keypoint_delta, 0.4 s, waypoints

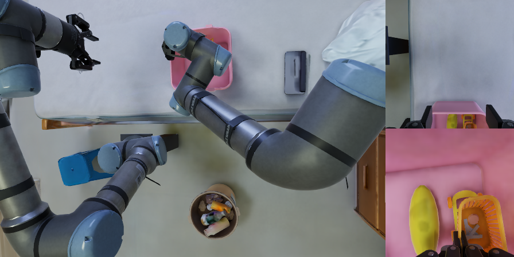R -206 938 247, 1 100 9, 7 -9 99, 4. L -461 629 196, 0 100 0, -5 0 100, 67. Camera 1535, -25 97 -5, 97 25 0

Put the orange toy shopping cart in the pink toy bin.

R497509498500500504500501495 L500500500500500496500500505
